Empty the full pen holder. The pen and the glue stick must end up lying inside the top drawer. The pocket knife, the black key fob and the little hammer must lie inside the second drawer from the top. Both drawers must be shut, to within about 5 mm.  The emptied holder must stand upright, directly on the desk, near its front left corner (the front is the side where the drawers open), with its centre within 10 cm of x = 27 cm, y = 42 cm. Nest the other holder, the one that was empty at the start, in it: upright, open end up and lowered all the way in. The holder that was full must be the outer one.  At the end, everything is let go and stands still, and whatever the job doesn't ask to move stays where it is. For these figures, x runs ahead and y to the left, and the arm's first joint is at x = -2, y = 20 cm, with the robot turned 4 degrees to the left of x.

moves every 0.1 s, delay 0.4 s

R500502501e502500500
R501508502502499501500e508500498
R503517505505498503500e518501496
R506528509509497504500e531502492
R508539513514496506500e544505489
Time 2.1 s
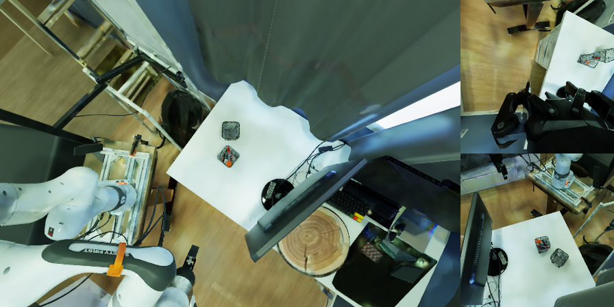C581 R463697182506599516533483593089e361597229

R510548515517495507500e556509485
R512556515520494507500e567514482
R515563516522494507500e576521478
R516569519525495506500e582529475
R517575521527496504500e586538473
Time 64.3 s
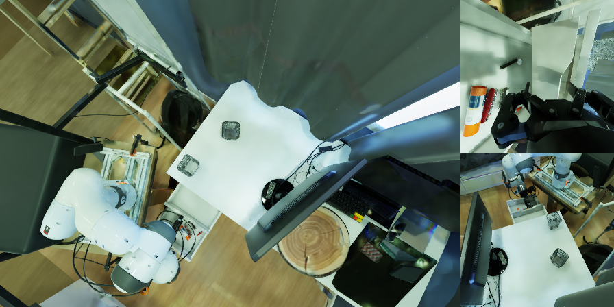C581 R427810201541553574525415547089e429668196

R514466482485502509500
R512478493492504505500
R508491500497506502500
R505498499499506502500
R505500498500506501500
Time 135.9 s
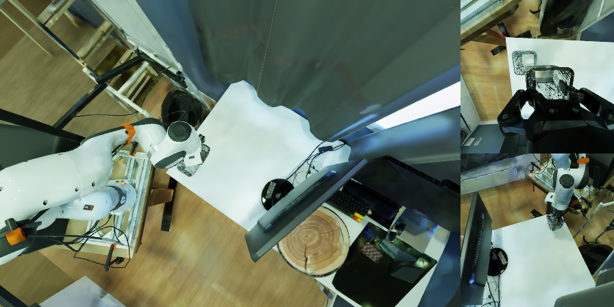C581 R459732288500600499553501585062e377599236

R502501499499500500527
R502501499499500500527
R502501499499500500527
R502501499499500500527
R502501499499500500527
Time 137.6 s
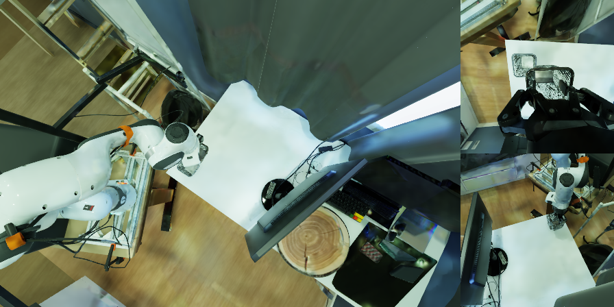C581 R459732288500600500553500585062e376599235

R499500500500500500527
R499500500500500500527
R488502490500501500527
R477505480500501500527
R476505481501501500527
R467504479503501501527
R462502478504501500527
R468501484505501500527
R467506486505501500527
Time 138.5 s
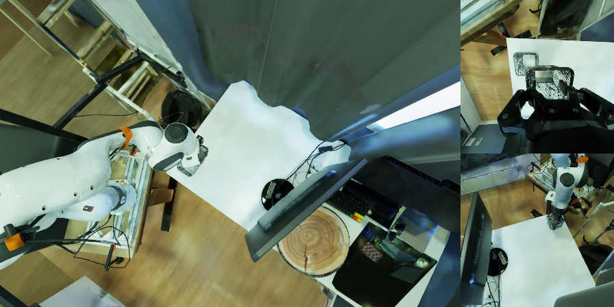C581 R457733284501600496553503585062e375599233

R468512488505501499527
R475526492504500499527
R481537497504500499527
R488535500503500499527
R493539500501499500527
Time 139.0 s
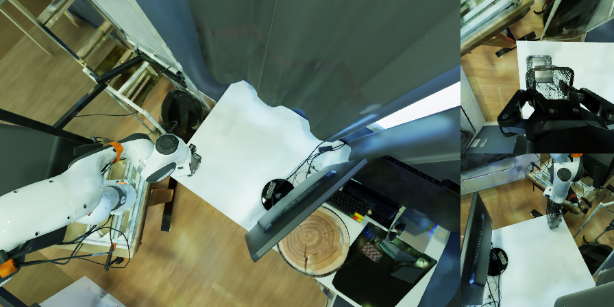C581 R448736276500600497555503584062e373599225

R496539501500498500527
R498538500500498500527
R500532498499498499527
R501527496498498498527
R502522496498498498527
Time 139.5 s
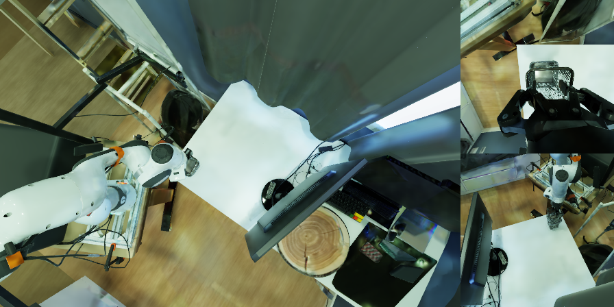C581 R443747276500600502556499583062e375599231

R502519497499498498527
R502513498499497498527
R503510499499497498527
R504509499499498499527
R504509499500498499527
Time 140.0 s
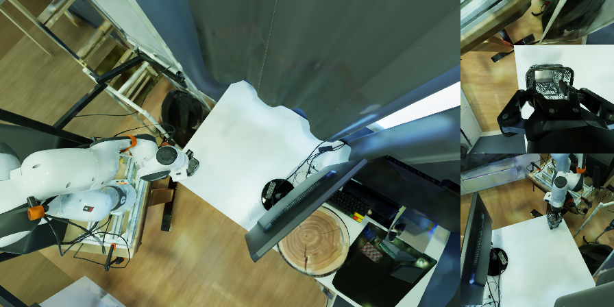C581 R442757276499600501557499582062e379601248

R505509498500499499527
R504510497500499498527
R504507497500498498527
R504504498500498498527
R504502497500498499527
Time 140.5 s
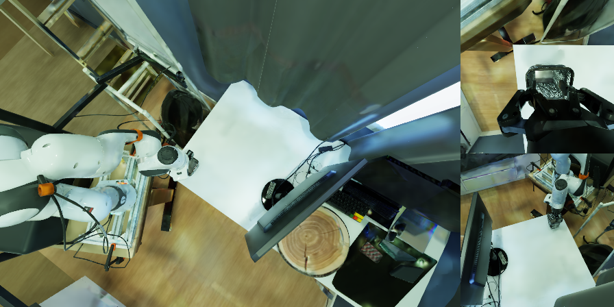C581 R442761276499600501556500583062e380602256

R503502497499499499527
R503502497499499499527
R503502497499499499527
R502502497499499499527
R502502497499499499527
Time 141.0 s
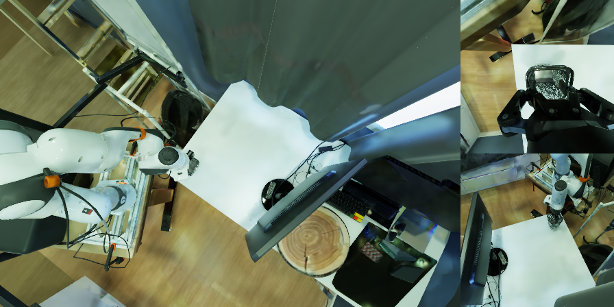C581 R442762277499600501556499583062e381603258

R501501497499499499527
R501501497499500499527
R500501497500500500527
R500501498500500500527
R499501498500500500527
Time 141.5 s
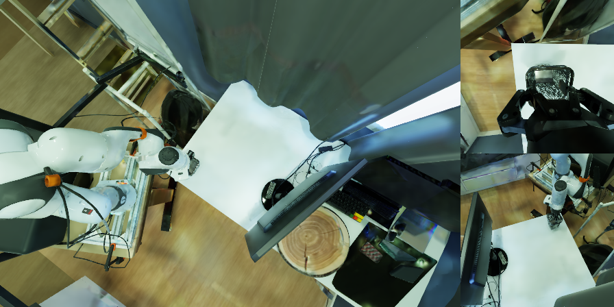C581 R443762276500600501555499584062e381604259

R499501498500500500527
R499501498499500500527
R499501498499500500527
R499501498499500500527
R499501498499500500527
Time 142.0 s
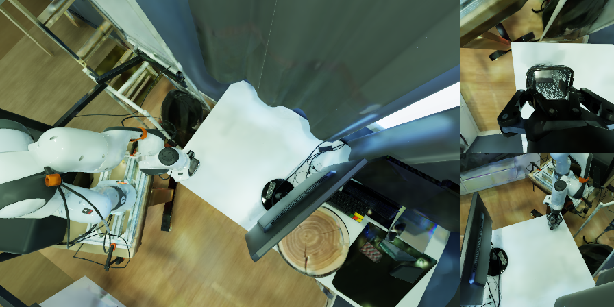C581 R443762276500600501555499584062e381604259

R499501498500500500527
R499501499500500500527
R499501499500500500484
R499501499500500500484
R499501499500500500484
R499501499
R499501499
R499500499500500500490
R499498502
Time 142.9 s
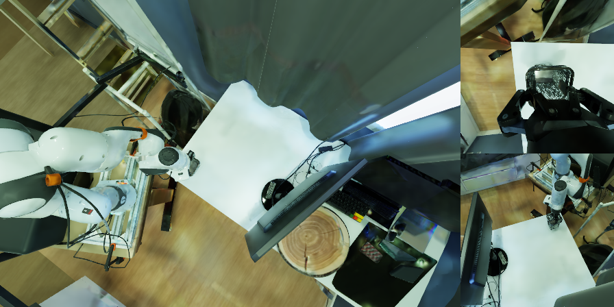C581 R443762276501600501555499584062e381604259

R499496504
R500500500500500500500
hold
hold
hold
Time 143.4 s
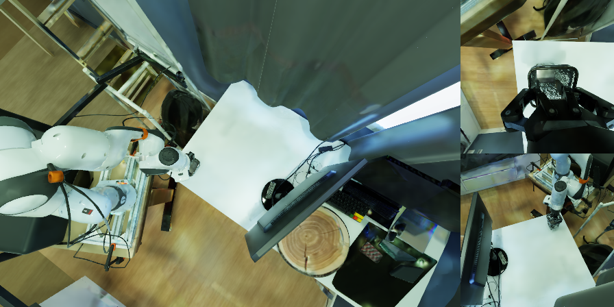C581 R443763275501600499555500584046e381604259

R500482500
R500465500
R497446502501501501540
R487433506504502503540e479482358
R481419506505503504540e468490343
R483430503506504503531e469496365
R491419499506504501522e458505374
R494439497505504501513
R493461497502503501500
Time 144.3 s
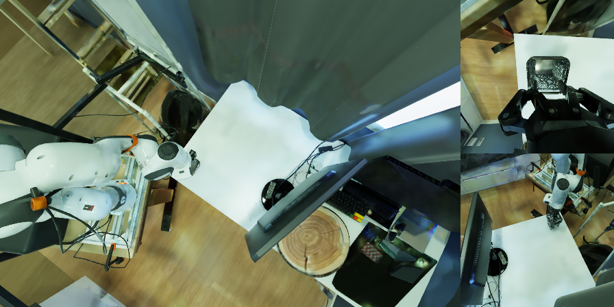C581 R446753275502600494552504586067e377601243

R492482496
R493495495497501501500
R493500494496501501500
R493501494496501501500
R495500495497501501500
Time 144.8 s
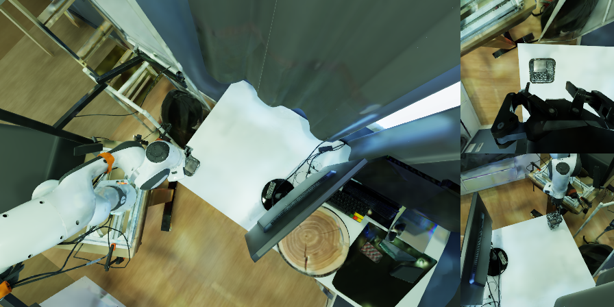C581 R445732276502600502554497584089e368600214

R496500498
R497499500
R498499501
R498499502
R499499502
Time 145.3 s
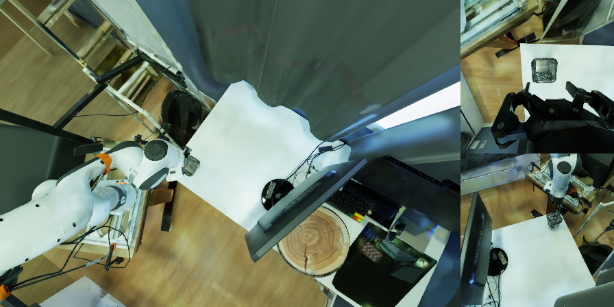C581 R444733274501600498555501584089e367601212

hold
hold
hold
hold
hold
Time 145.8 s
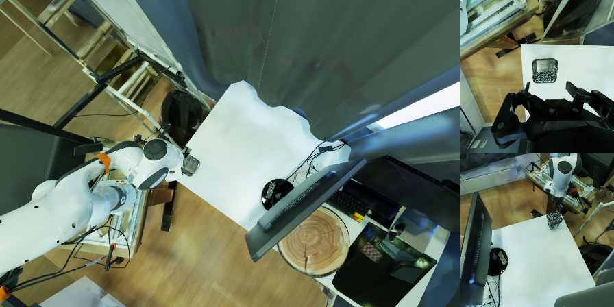C581 R443732275501600499554501584089e367601212

hold
hold
hold
hold
hold
hold
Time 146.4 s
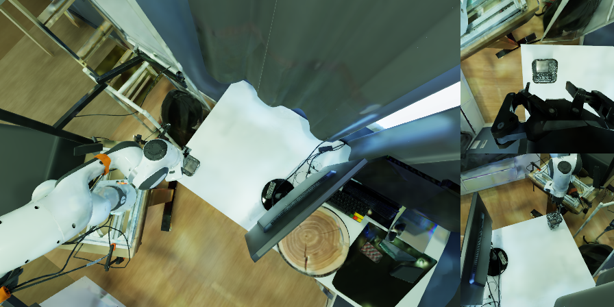C581 R443732275501600499555501584089e367601211

hold
hold
hold
hold
hold
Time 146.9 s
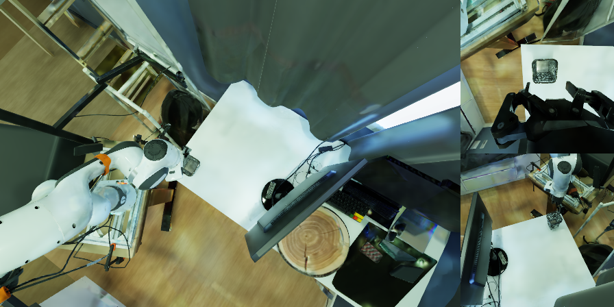C581 R443732275501600499555501584089e367601211

done
